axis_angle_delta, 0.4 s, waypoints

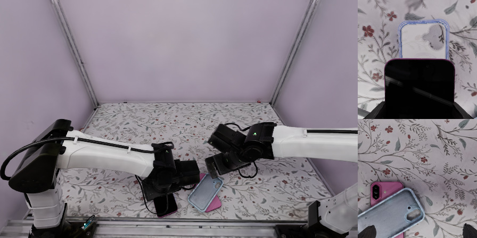R 195 -136 113, 40 14 -91, 36 -93 1, 93. L 132 85 63, 32 14 -94, 36 -93 -2, 72. Camera -175 4 651, 76 2 -65, 2 -100 -2

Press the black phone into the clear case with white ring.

right position: 0.1 0.1 0.1; rotation: 0.87 -0.49 -0.05 0.2; gripper: 9.4
left position: 3.6 0.8 -1.1; rotation: -0.36 0.03 0.93 1.3; gripper: 3.0
